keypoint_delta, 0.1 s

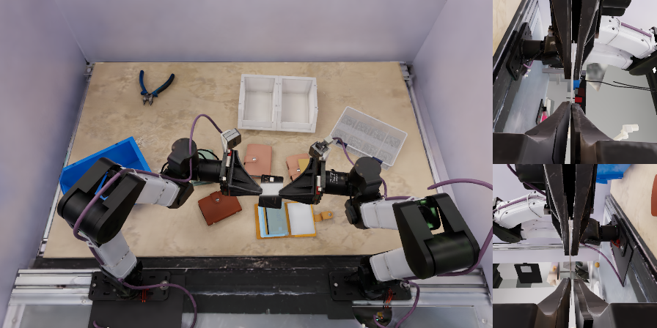R 92 780 350, -99 1 12, 0 100 -2, 2. L 27 779 356, 99 1 -11, 1 -100 2, 0. Camera 959, 0 88 48, 100 0 0

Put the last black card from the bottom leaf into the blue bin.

R499500500500481499500520498 L500500499501505506501496505
